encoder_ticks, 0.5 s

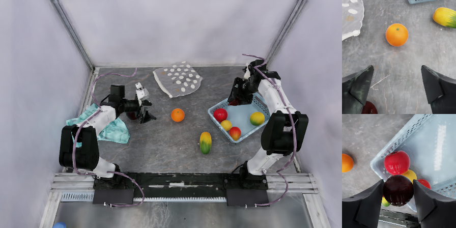R joints -3 98 83 -54 -15 13, 365 -279 164, 38 22 -90, -18 -93 -31, 49. L joints -7 86 50 -13 58 40, 319 137 148, 25 -89 -39, -95 -30 7, 88. Camera -165 16 950, 50 2 -87, 0 -100 -3
2012,3158,2996,1433,1879,2195,49,1968,3029,2622,1898,2712,2505,88

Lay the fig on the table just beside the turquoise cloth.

2102,3132,2949,1465,1732,2254,43,1890,2986,2528,2186,2706,2314,89
